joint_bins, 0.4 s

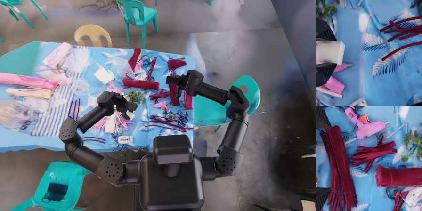R joints -90 -37 93 -93 -36 58 45, 569 -116 140, 20 20 -96, 97 -16 17, 108. L joints -83 62 -96 -103 5 13 -74, 413 241 79, -8 -15 -99, -88 47 0, 41. Camera -11 46 1232, 39 -2 -92, -7 -100 -1

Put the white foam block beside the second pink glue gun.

128 128 128 128 128 128 128 255 130 141 125 84 126 159 135 0
